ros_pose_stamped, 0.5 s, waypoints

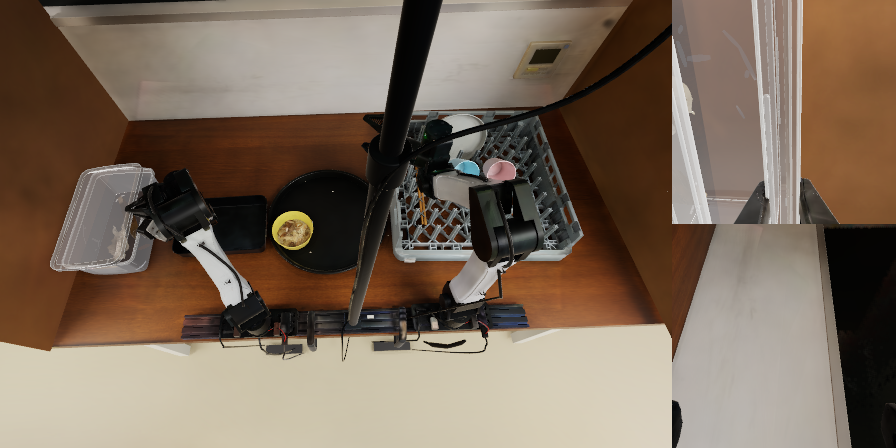R 419 -48 265, 54 84 -1, 2 0 100, 93. L 301 603 123, -7 100 -7, 1 7 100, 14. Camera -191 42 916, 47 0 -88, -3 -100 -2
right_pose: {position: {x: 0.4189, y: -0.0485, z: 0.2649}, orientation: {x: 0.208, y: 0.681, z: 0.675, w: 0.193}}
right_gripper: {position: 0.0930}
left_pose: {position: {x: 0.3013, y: 0.6027, z: 0.1233}, orientation: {x: 0.020, y: -0.731, z: -0.682, w: 0.030}}
left_gripper: {position: 0.0141}

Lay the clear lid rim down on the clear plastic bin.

right_pose: {position: {x: 0.4189, y: -0.0486, z: 0.2650}, orientation: {x: 0.208, y: 0.681, z: 0.675, w: 0.193}}
right_gripper: {position: 0.0938}
left_pose: {position: {x: 0.3074, y: 0.5971, z: 0.1260}, orientation: {x: 0.013, y: -0.731, z: -0.682, w: 0.025}}
left_gripper: {position: 0.0245}
